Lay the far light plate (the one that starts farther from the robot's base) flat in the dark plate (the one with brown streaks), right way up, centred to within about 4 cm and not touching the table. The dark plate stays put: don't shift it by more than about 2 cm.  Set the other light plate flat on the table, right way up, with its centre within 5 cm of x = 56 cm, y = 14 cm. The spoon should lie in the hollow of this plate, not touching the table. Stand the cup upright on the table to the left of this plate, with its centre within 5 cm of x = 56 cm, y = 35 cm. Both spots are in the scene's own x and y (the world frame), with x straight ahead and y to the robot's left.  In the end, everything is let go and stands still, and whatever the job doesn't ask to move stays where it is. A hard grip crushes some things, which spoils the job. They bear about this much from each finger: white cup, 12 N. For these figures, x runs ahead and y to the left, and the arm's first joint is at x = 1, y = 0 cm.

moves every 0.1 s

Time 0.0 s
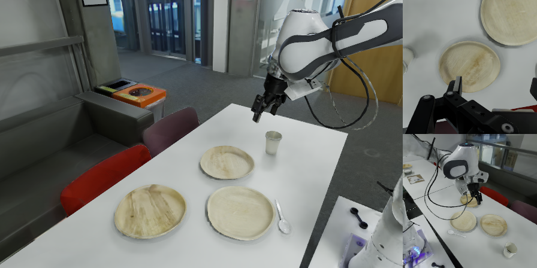C531 R552604439487598516422500437088e629510335

R493512502502498497460
R487524503504497494460
R480535505507495491460
R476543507508495489460
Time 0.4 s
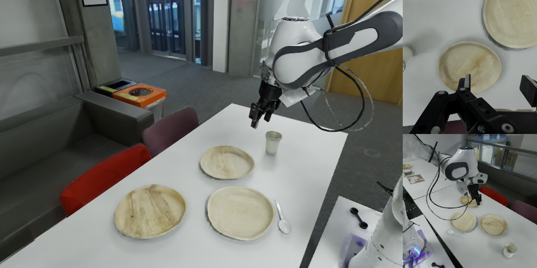C531 R548610439492598519425506434062e625510338

R475544508508496489460
R475543510508496489468
R476542511508496490477
R476541513508496490486
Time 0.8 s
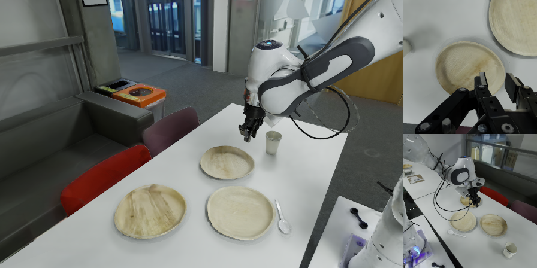C531 R541624439502597526430519431028e614509345

R475540515508496490495
R474540516508496490500
R472540517508496490500
R471541517508496491500
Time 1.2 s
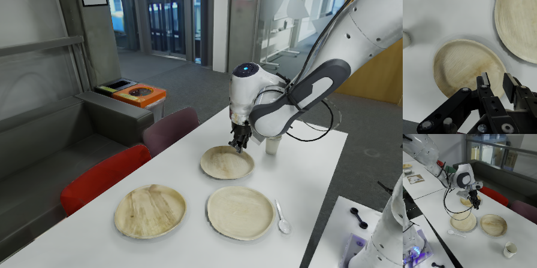C531 R535636440511594533437532429026e603511355

R470542517508496491500
R469542516508496491500
R467542515508495491500
R467542514508495490500
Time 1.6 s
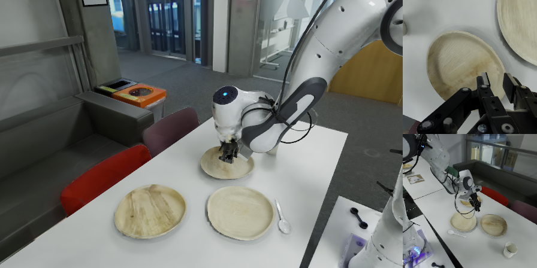C531 R528649442517590540445543428026e592516365

R468542514509496490500
R471540514509496489500
R473535515509497489500
R477530515509497490500
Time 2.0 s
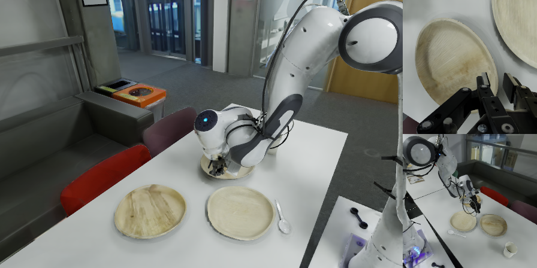C531 R520661443523585547453552428026e580524372

R480523515508498492500
R484517515507498493500
R487512514507499494500
R489509513506499495500
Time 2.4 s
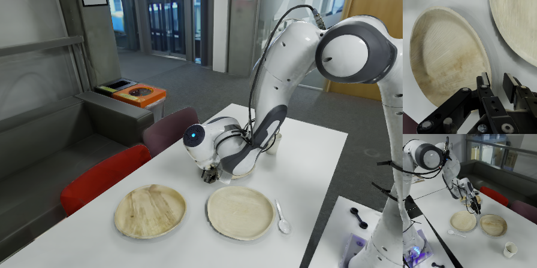C531 R516668445527582551459558429026e572530375

R491507511506499496500
R492505510506499496500
R493504510506500496500
R493504510505500496500
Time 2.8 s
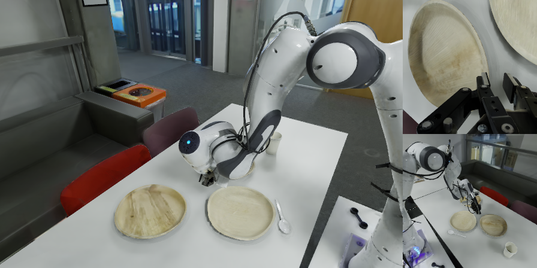C531 R515671445529580553462560430026e569533376

R493504509505500497500
R495502509505500497500
R496499509504500498500
R497497508504500498500
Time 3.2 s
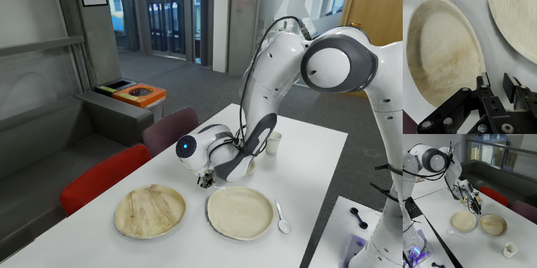C531 R513673446530579554463562431026e567535376

R498495508504500499500
R499495507504500499500
R499495507504500499500
R499496505503500499500
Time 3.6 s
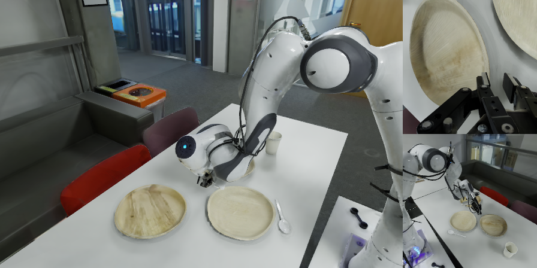C531 R513672447530577556463563432026e567535376

R499498503
hold
hold
hold
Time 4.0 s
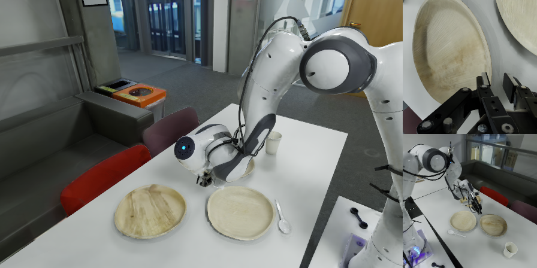C531 R513672448531576557464565433026e566535376

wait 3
R501506505
R503513510
R505519514
R506523517
R504522515
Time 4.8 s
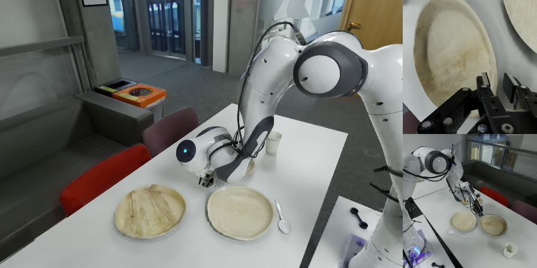C531 R516676452533575558465566434026e565538378

R502520513498500502500
R500516510498500503500
R499513509498499503500
R498510507498499503500
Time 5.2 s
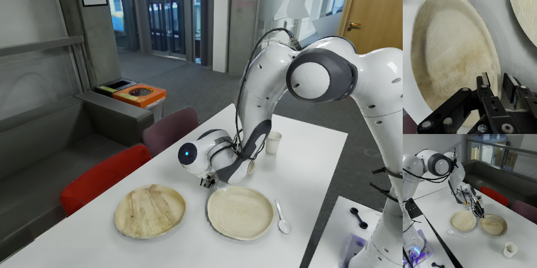C531 R517679455534574558465567434026e563541380

R498509505497499503500
R498507503497499503491
R497506501497499503491
R497505501497499503493
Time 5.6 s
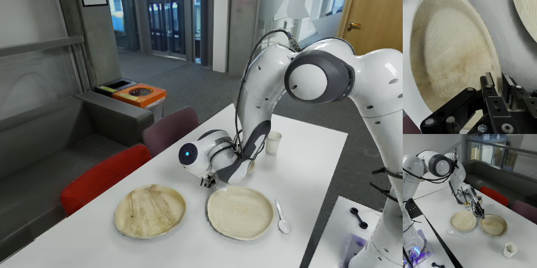C531 R517680456534574558465567435017e563542381

R497504500497499503500
R497504500497499503500
R498504500497499503500
R499504500498499502500
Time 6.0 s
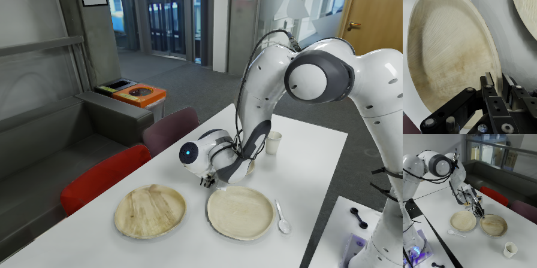C531 R517681456532576557464565434017e563542381

R500503499
R500501498
R500500498
R500499498499499500483
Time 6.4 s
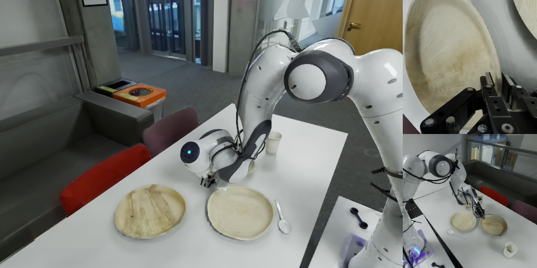C531 R517682456531576557463565433016e563542382

R500499498499499500483
R501499499500500500485
R502499499500500500493
R502499499500500500493
R502499499500500500493
R502499499
R502499499
R501499499
R501499499
R501489499
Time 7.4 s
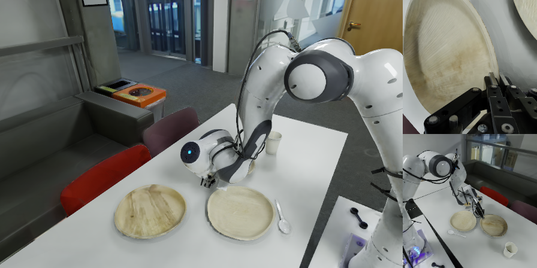C531 R516682456531576557464564433007e564542382

R501480499
R501465499
R501453498
R502451497
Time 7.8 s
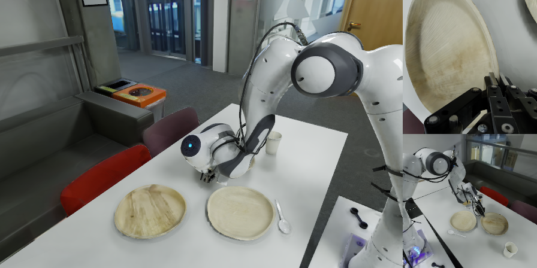C531 R515674457529577557464564432007e566538380

R504452496
R506467495499502498493
R507480494499502497493
R507491494499503497493
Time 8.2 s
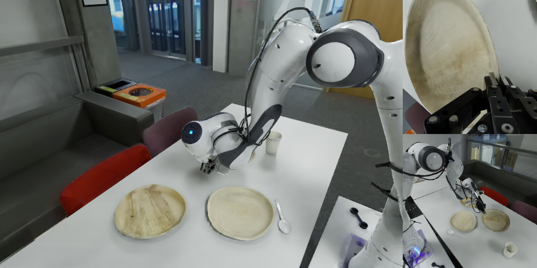C531 R515665457527577557463564432007e571532377

R507496495499503497493
R505497496499503497493
R504496497500503497493
R502496498
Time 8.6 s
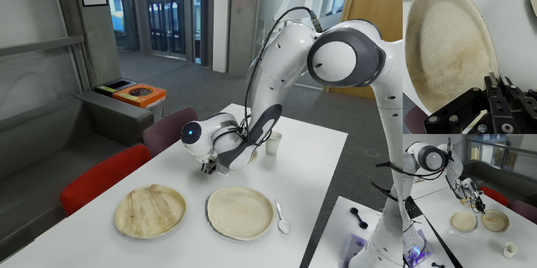C531 R517665456530577556463564432007e571532377

R500496500
R499497501
R498498501
R498499501
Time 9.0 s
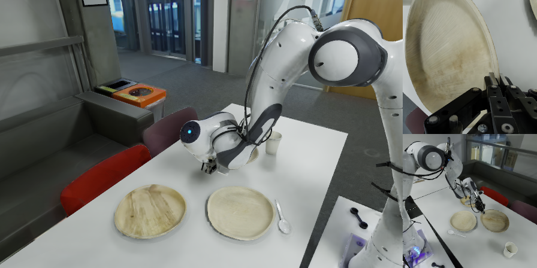C531 R517664455531577556463564433007e571531376

R497500501
R498500501
R498501502
R499501502
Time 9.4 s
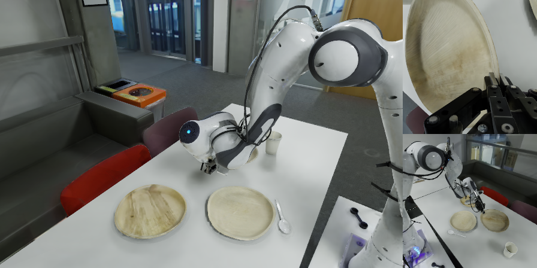C531 R517663455531576556463564433007e571531376

R500502502
R500502502
R500502501
R499502501
R499502500
R499502500
R499503500
R499502500
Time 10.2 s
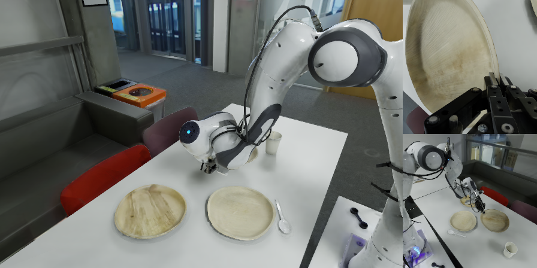C531 R517664456531576557464565433007e571531376

hold
hold
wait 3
R489500490499498500493
R478500480499497500493
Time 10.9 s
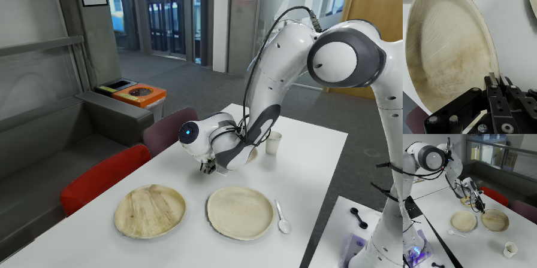C531 R515664455531577556464564433007e570532376

R479500481
R475499476499497500493
R473499474500497500493
R469498471500497499493
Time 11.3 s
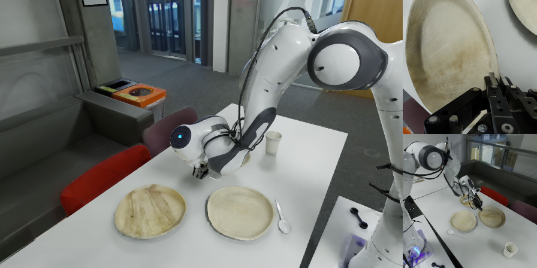C531 R508664448528577557465563431007e568532374

R476499477
R475499476500498499493
R473499475500498500493
R469499472500498500493
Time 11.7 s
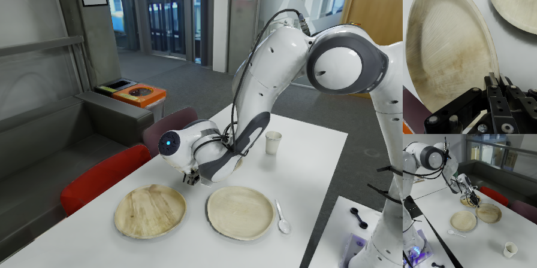C531 R498663439526578557468563429007e565533371

R475499478
R474499476500498499493
R472499475500498499493
R468499472500498499493
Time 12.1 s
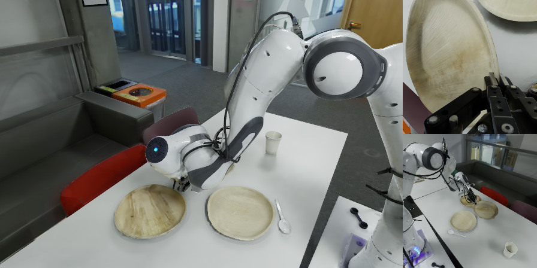C531 R490663430524578558470563428007e562535368

R474499478
R473499477500498499493
R471499476499497499493
R468499473499497499493
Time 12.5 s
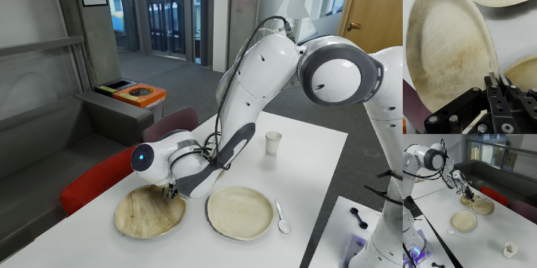C531 R481663422523578558472562427007e559537366

R474499479
R473499478500497499493
R470499476500497499493
R467499473500497499493
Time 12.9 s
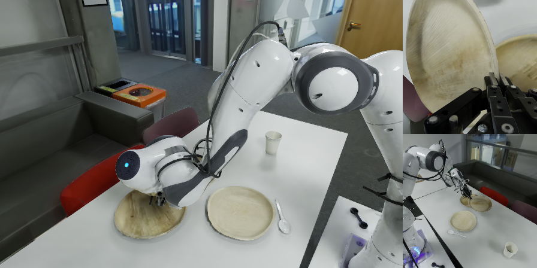C531 R472663414520578559474562426007e555540363

R473499478
R471499477499498499493
R470499477499497499493
R466499474499497499493
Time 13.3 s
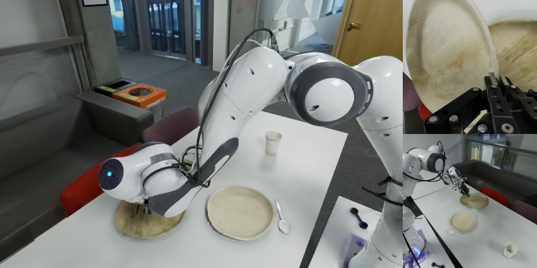C531 R464662405518579559476562425007e552544360

R472499480
R471499478500498499493
R469499477500497499493
R465499474499497499493
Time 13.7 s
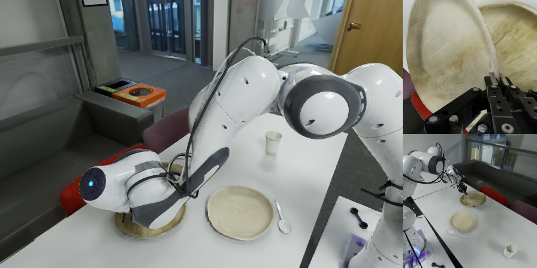C531 R455662397517579559479561424006e548548357

R471499479
R470501478499497499493
R468504478500497499493
R469505478500497499493
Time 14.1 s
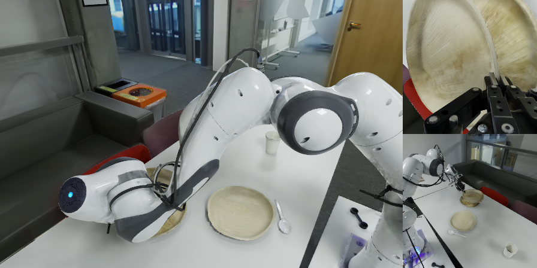C531 R446662389514579559482561423006e544554354

R474514483
R481521489
R486523495499499499493
R491522501
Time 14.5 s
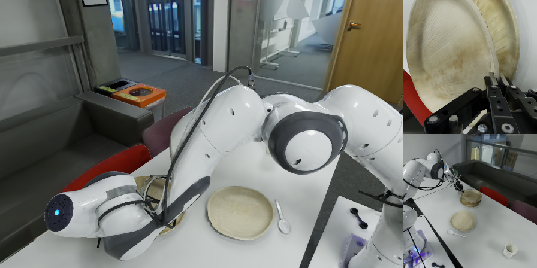C531 R442668384514579559483561422006e541562351

R493518504
R494513505
R495507505
R495506504
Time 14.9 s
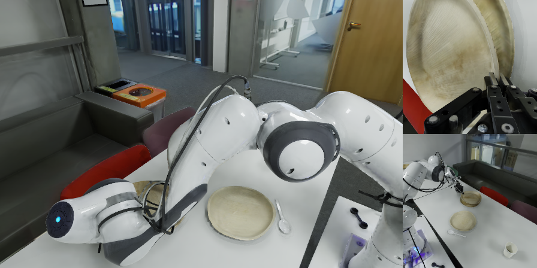C531 R441673384515580559484560422006e539566351

R495505504
R495503504
R495504504
R494504504
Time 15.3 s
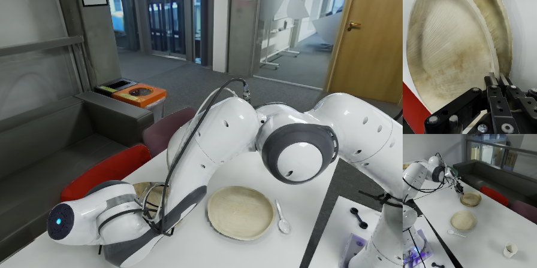C531 R442675384515580559484560422006e539567351

R496503504501499501514
R498501504501499501511
R498500504501499501511
R498499504
